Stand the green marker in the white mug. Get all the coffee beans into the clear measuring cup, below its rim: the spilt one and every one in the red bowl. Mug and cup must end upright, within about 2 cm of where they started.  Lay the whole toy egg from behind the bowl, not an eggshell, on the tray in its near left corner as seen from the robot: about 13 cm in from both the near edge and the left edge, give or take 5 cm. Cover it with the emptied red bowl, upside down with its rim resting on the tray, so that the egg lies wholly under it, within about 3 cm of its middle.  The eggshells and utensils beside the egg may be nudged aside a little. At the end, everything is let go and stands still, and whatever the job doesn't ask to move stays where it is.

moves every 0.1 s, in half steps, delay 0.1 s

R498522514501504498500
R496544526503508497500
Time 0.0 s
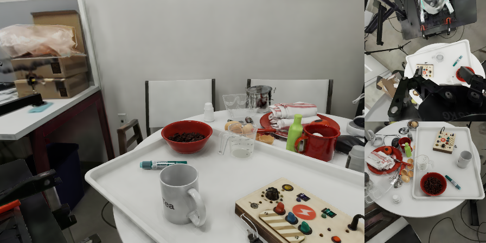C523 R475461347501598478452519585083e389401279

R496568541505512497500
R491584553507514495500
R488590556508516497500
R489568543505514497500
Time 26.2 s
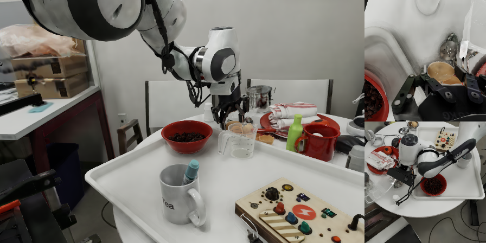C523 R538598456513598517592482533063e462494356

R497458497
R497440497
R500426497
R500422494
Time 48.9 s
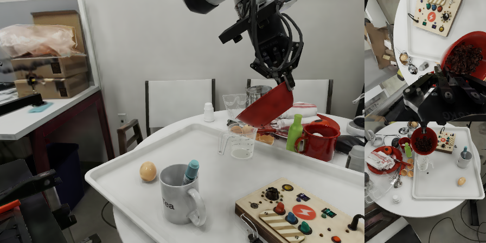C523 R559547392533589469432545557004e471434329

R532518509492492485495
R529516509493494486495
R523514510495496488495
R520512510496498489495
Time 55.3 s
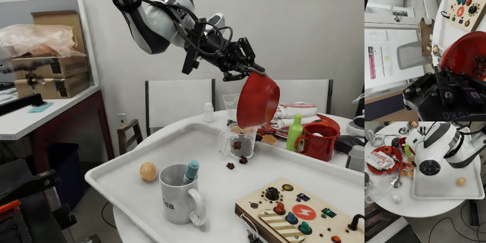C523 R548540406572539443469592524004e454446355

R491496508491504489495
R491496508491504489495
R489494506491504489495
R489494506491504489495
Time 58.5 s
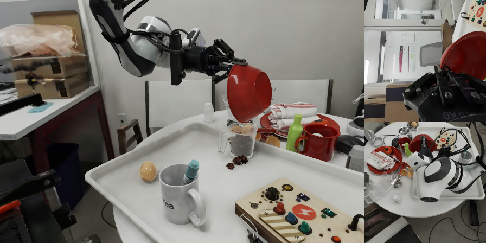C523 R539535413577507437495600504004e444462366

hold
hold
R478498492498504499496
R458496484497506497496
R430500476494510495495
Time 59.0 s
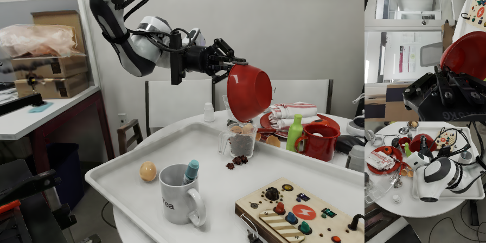C523 R538534412577505436496600503004e443462367

R407506469492512493496
R400510465492512493496
R397514463494512492496
R398514458495512490496
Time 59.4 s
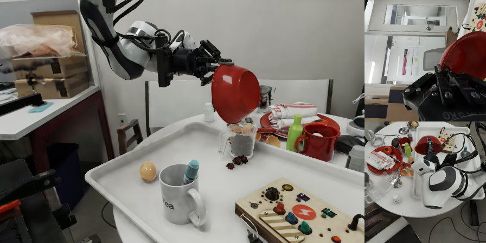C523 R527534410574500433498600497004e440463368

R399514457496514489496
R401512455496514489496
R401512455496514489496
R401512455496514489496
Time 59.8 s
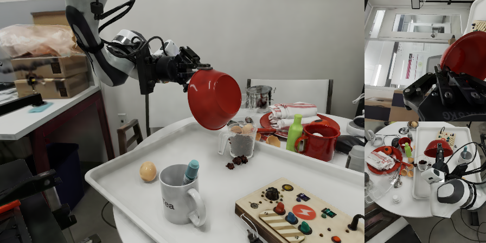C523 R513535405569492428502600492004e435464370

R399512457496514489495
R399512457496512489496
R399512457496512489496
R401514455496512489495
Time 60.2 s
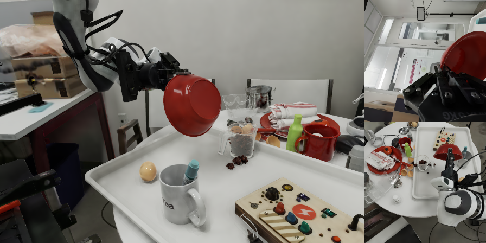C523 R498536400563485424506599486004e430466372

R401516455496514486496
R407516458498512487496
R412530458498512487496
R415542460496512489496
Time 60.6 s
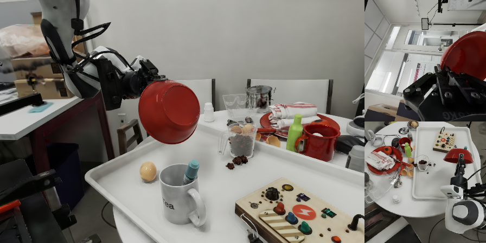C523 R486538396559479422510598482004e426469373

R431542466498510490495
R444560470501510490496
R453574475502510491496
R466560481504508493496
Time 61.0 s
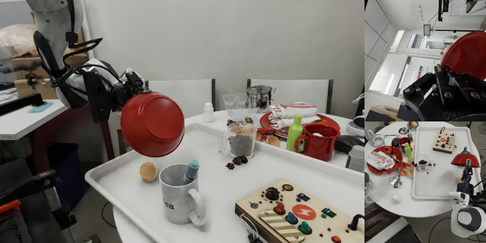C523 R476546391555475420512597477004e423476374

R476566485504506493496
R482572487504506493496
R486576488507506492496
R489578488507506492496
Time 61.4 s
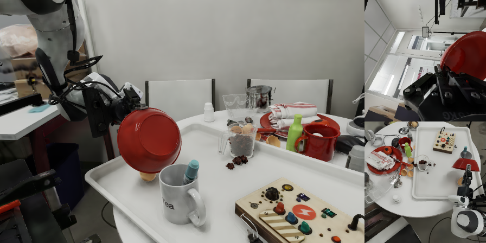C523 R474554390554473420512596476004e422484374

R491562492507504492496
R491546495507504492496
R491530498505504494496
R490520499505504494496
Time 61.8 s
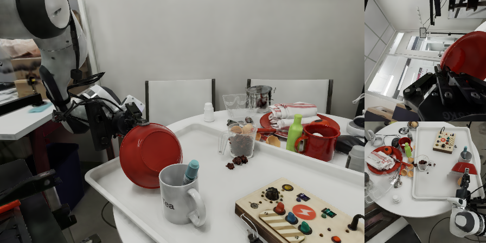C523 R474563388554473420513596476004e421494373

R490512499504504495496
R491508498505504497496
R493504499
R494502498
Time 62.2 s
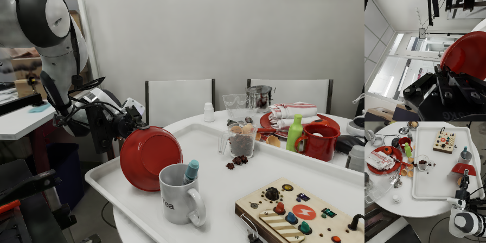C523 R474565389553474419513596477004e421497372

R493500496
R494502495
R495502493506502500514
R497502495510500504506
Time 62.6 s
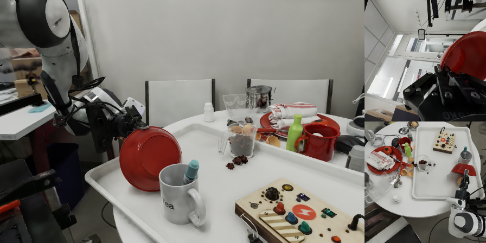C523 R473565389552474418513597478005e421497372

R497502497517500507513
R500502500524498513500
R502502501528498517513
R500500500530498521507
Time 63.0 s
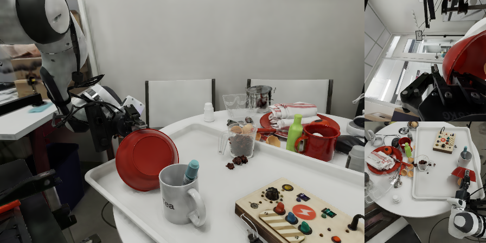C523 R473566389552481417511598484020e422493373

R498502499533498523513
R497504497534498525507
R495506496534498525513
R494508492534498525507
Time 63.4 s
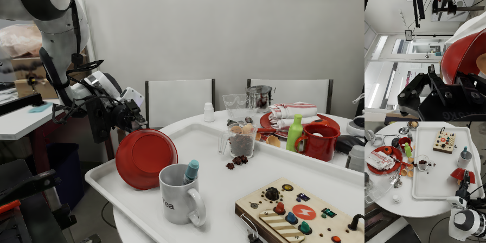C523 R473567391553498415501600498034e425483374

R492512491536498523514
R491514489536498523508
R491516489536498523514
R491518489534496525508
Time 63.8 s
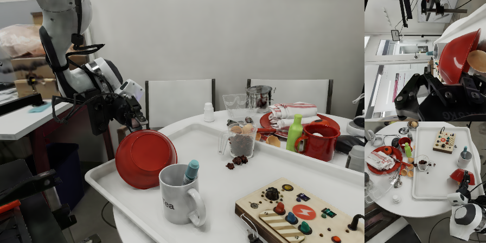C523 R472570392552513416493599511049e429473373

R489518491533496523514
R487516491530498521508
R484516491528498519514
R483518493528498519508
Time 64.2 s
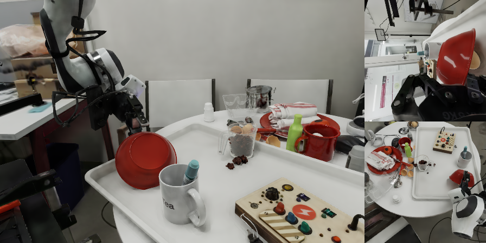C523 R472573393550529419484596524065e433464371

R485520492528498517514
R487522491528498517508e524430473
R485522492524498515509
R484522494522498514500
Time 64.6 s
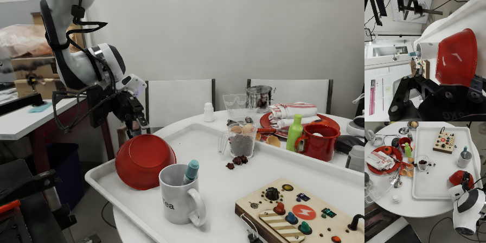C523 R472578394547543423476590536080e436459369

R482520500519498512500
R478520504518498513500
R476518509518498513500
R475518510518498513500
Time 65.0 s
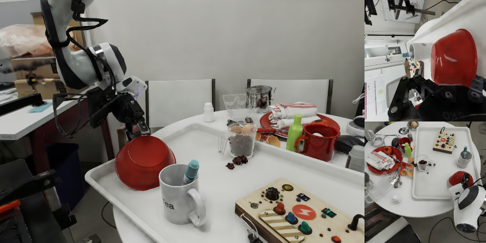C523 R471582395546549426473587541083e437457368

R477514511515498510500
R478510510513498509500
R478506507510498506500
R478506507510498506500
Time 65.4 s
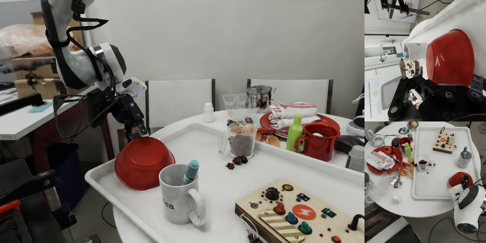C523 R469584397545553428470585544083e438457368

R476508509510500506500
R478508510510500506500
R478508513510500506500
R481506510509498508500
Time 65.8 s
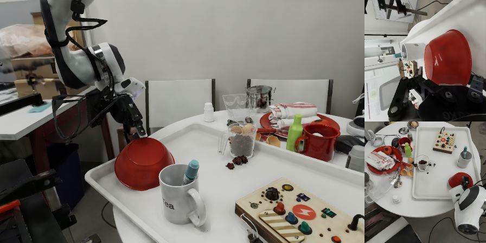C523 R468585398544555429470583546083e438457368

R483504507508498507500
R485504505508498507500
R488502505506500505500
R489502504506500505500
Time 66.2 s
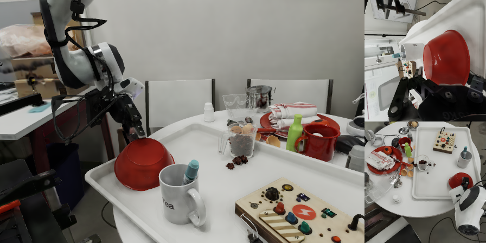C523 R467585399544556430469583546083e438457368

R489502504506500505500
R490500502506500505500
R494498498
R497496495
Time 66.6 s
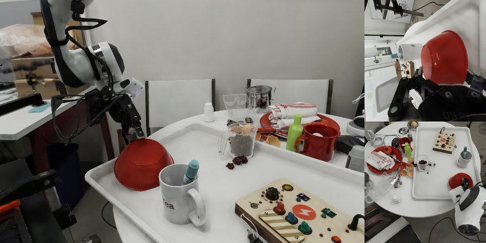C523 R466586400542558431467581548083e438456367

R500494494
R501494496
R501496498
hold
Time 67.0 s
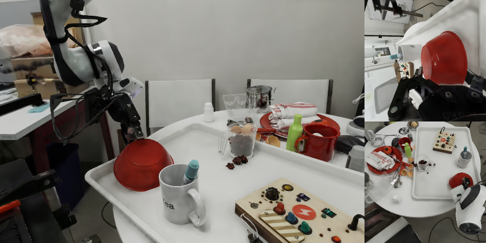C523 R466585399542559431467581549083e439455367

hold
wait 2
R507502495
R512502486
R517502480
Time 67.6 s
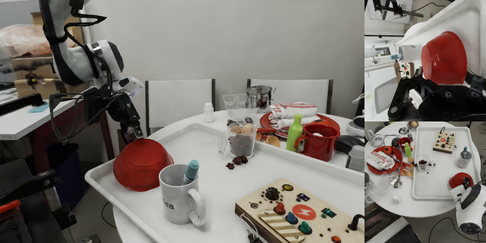C523 R466585399542559431467581549083e439454366

R521500476
R520498483
R516496490
R514496496
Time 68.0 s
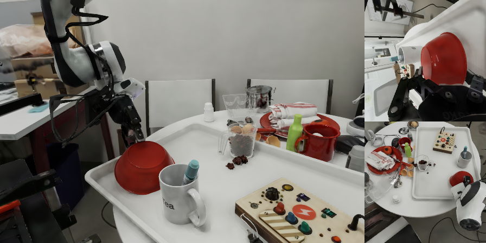C523 R467586396541559430467580549083e441453366

R511496499501496496500
R505498510501496496500
R497498519
R489498528
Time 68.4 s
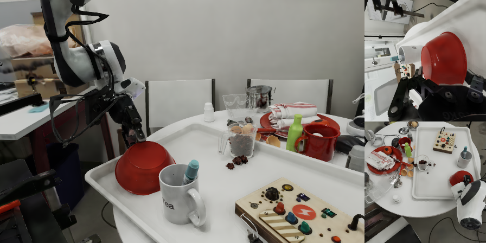C523 R467585395541559431467580549083e441453365

R484498536
R480498541
R479498542
R476490540
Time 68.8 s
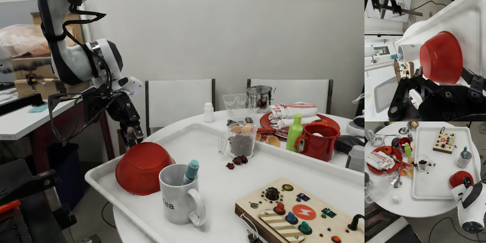C523 R466585399543561433467580550083e439453366

R474484539493502499500
R474462530492504501500
R475444526492504501500
R494434519500514503500
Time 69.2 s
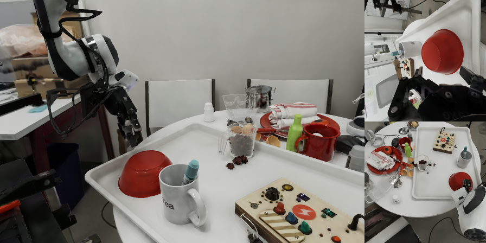C523 R464581404545560434467580551083e437452366

R515426513507522501500
R537440509517532502492
R553462504524538500492
R560488502527542500490
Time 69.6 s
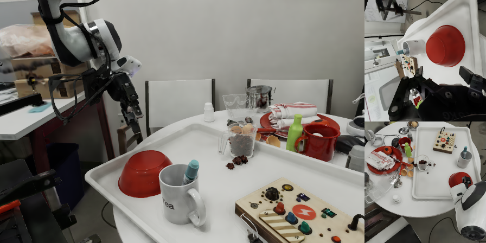C523 R467572408541564435473577558078e438448364

R558508503531542498500
R556516506533542499492
R553516506534542498495
R553514509534542498492
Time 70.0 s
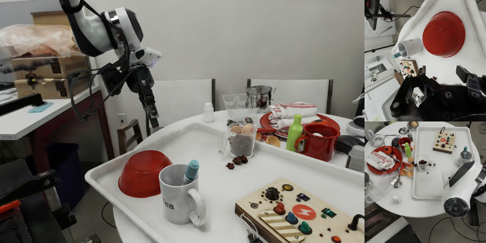C523 R478572410531573439488566574068e445444360

R553510509534542498500
R553510512534542498493
R553510512534542498500
R555510513534542498491
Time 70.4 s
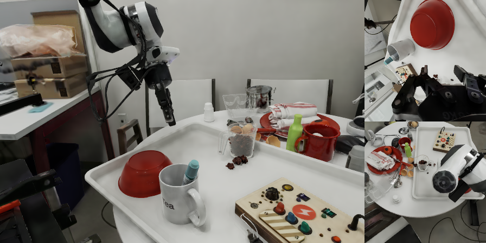C523 R490574412521584450508549587058e452442355

R556510512534542498495
R556510512534542498492
R556510512534542498500
R556510512534542498492e520494480
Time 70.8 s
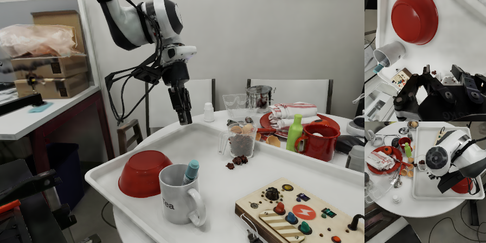C523 R499575414516591461524534591051e456441351

R558512513534540498495e519496482
R558512513532540496492
R558512516532540496495
R552520514530538497493
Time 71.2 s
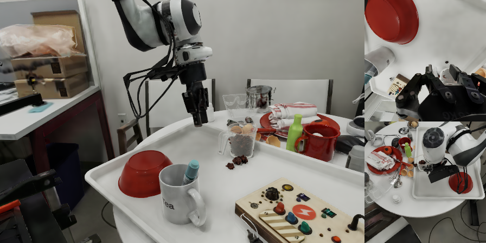C523 R510576416513596476543517589041e460440347

R546526511525532498500
R535530509521526500500
R522538508514520502500
R513542509510514504500
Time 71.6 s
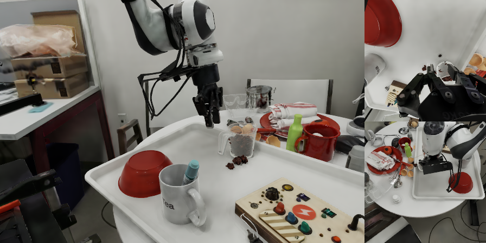C523 R518578416513598487556504583036e463441345

R508544509507510504500
R506542511505508504500
R506538511503508503500
R506532511503506503500
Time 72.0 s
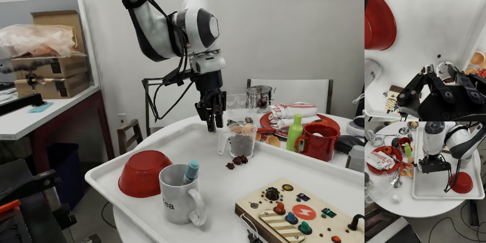C523 R519582416512599490560501580036e465443344

R508532512503506503500
R511532512503504503500
R509532514
R509528514
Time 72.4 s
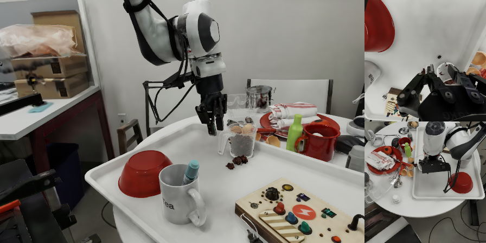C523 R520583416512599491560500580036e465444345

R507524514
R507520514
R507520514
R506518511
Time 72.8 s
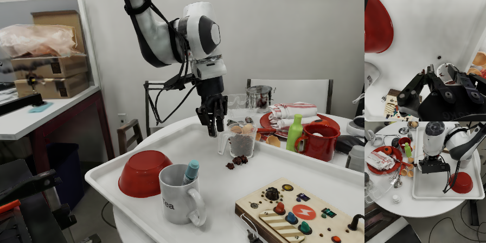C523 R520585416512599492561499579036e466445345

R505514510
R503508505
hold
R498496499
